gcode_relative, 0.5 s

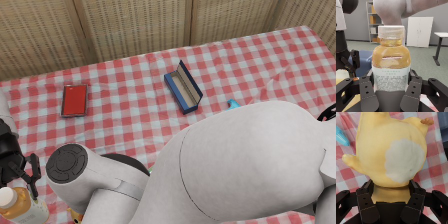R 320 159 89, 0 2 -100, -95 31 1, 61. L 360 325 178, -96 -26 -14, -26 97 0, 52. Camera 117 31 867, 50 -11 -86, -22 -98 0

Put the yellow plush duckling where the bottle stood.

T1 G91 G1 X16.2 Y-63.5 Z30.5 A0.0 B-0.1 C4.0 S20.2
T2 G91 G1 X0.1 Y0.3 Z0.4 A0.1 B-0.1 C-0.1 S13.1
